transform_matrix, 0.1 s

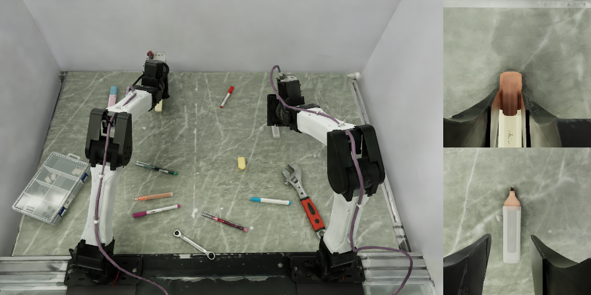R 480 -211 59, 69 2 -73, 3 -100 0, 44. L 642 207 19, 81 5 -58, 3 -100 -4, 23. Camera -180 15 950, 52 -3 -85, -2 -100 3
right matrix: 0.725 0.029 0.688 0.480 0.021 -1.000 0.020 -0.211 0.688 0.000 -0.725 0.059; gripper: 0.044
left matrix: 0.585 0.033 0.810 0.642 -0.009 -0.999 0.047 0.207 0.811 -0.035 -0.584 0.019; gripper: 0.023

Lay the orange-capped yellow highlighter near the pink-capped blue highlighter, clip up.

left matrix: 0.584 0.042 0.810 0.641 0.003 -0.999 0.049 0.208 0.811 -0.026 -0.584 0.019; gripper: 0.040
